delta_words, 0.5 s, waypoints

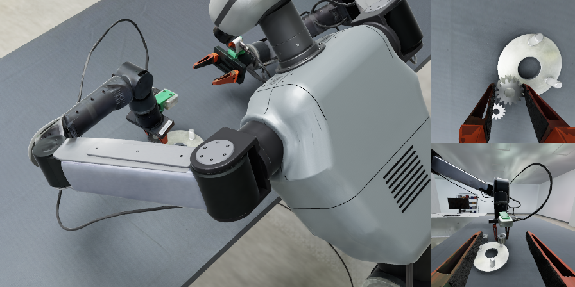R -19 1067 1145, -74 -22 -64, -65 0 76, 63. L -145 1164 1025, 13 98 17, 82 0 -57, 42. Camera 1218, 0 76 65, 100 0 0

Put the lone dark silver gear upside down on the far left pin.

R right 0 open 1 L down 18 away 1 tipaway 0 close 42
